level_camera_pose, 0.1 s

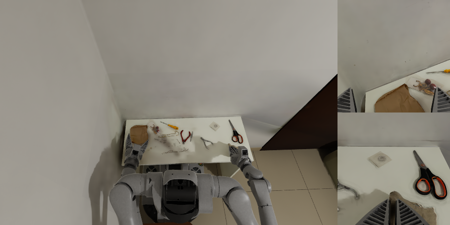R 444 1244 532, -6 63 77, 100 1 7, 8. L -188 1147 555, 5 38 92, 94 28 -17, 119. Camera 1340, 1 83 55, 100 -1 0
R611811383494563577600501507008 L453787389505538592594528483119

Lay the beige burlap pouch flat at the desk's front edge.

R603817383494565576600501507000
